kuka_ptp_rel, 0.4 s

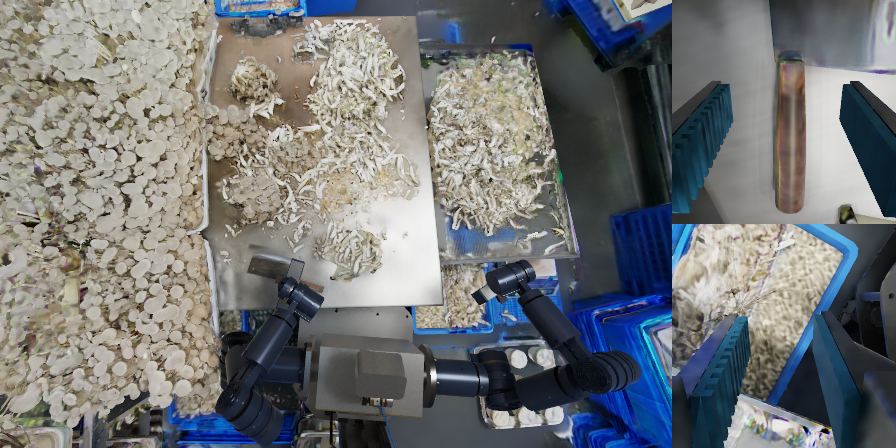R joints 55 69 108 99 148 -71 -11, 257 -426 60, -24 -9 -97, -57 82 7, 26. L joints -107 113 -137 120 -28 60 -107, 240 264 85, 1 7 -100, 98 -21 -1, 44. Camera 290 123 1242, 15 1 -99, 8 -100 1

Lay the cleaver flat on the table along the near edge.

R: GRIP(25.0)
L: PTP_REL {A1 6.29, A2 6.29, A3 -0.57, A4 6.24, A5 -11.80, A6 -14.60, A7 10.96}
L: GRIP(43.3)
